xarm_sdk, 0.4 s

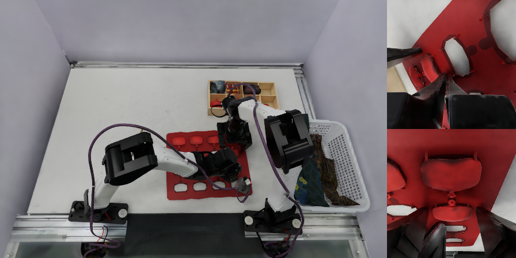R 274 -173 15, -1 0 -100, 12 -99 0, 65. L 219 -159 17, 35 -63 -70, -65 37 -66, 0. Camera -184 -25 944, 51 1 -86, 5 -100 1
right.set_servo_cartesian([274.3, -173.4, 15.0, 179.8, 0.4, 6.6])
right.set_gripper_position(681)
left.set_servo_cartesian([218.9, -159.3, 16.9, -136.5, -16.3, -134.5])
left.set_gripper_position(0)

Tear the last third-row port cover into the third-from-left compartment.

right.set_servo_cartesian([267.4, -176.3, -1.4, 178.7, 4.1, 7.1])
right.set_gripper_position(521)
left.set_servo_cartesian([210.9, -142.5, -6.4, -141.4, -14.2, -133.5])
